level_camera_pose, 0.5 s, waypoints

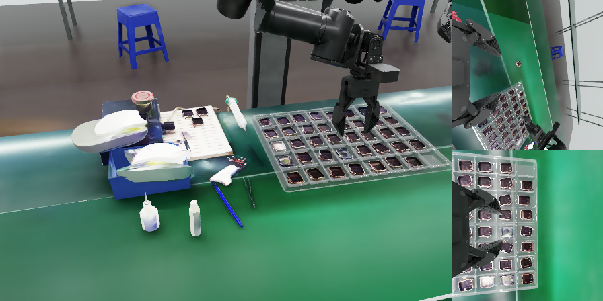R 360 580 855, 4 98 -20, -98 0 -20, 68. L 724 403 1068, -10 59 -80, -99 2 15, 92. Camera 650, 0 60 80, 100 0 0
R590645464504598480402500480068 L681601517490559420401502515092

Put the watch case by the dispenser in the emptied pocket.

R590642463504598480402500480092
